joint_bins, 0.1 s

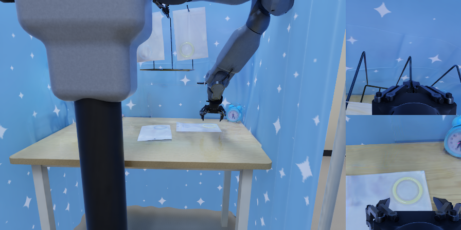R joints 27 21 -108 98 108 5 24, 518 -405 47, 63 -2 -77, -5 -100 -1, 89. L joints -48 -86 46 -69 -159 27 -80, 611 -165 593, 61 -30 -73, -14 -95 27, 5. Camera -609 -239 339, 97 4 -23, 4 -100 0

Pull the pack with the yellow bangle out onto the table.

124 133 130 121 130 131 125 255 125 126 127 133 126 131 126 0
